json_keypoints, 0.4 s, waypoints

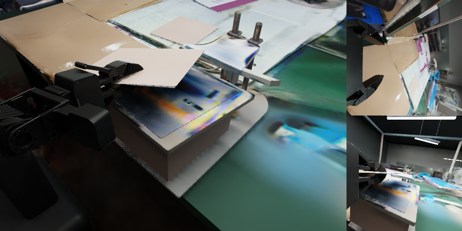R 223 -456 214, 99 10 -13, -10 -22 -97, 4. L 370 435 211, 75 -31 -58, -40 -92 -2, 94. Camera -21 -803 501, 51 51 -69, 71 -71 0
{"right": {"points": [104.2, -468.2, 229.0, 223.8, -453.2, 225.4, 221.5, -458.5, 202.5]}, "left": {"points": [280.2, 472.1, 281.2, 347.4, 382.1, 210.1, 392.6, 487.2, 211.9]}}

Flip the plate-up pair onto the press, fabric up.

{"right": {"points": [118.0, -480.0, 221.8, 237.0, -491.5, 207.3, 232.8, -493.1, 187.8]}}
